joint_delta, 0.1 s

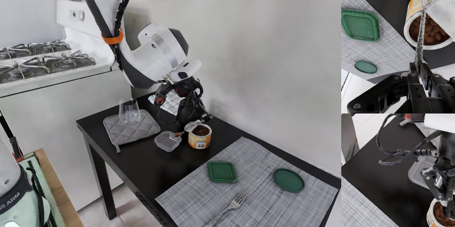R joints 8 16 -12 -132 -73 156 104, 579 -80 130, 36 -46 -81, 67 73 -12, 13. Camera 96 -431 508, 57 63 -53, 75 -66 1

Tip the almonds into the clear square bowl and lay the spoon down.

R556462491464346418686487
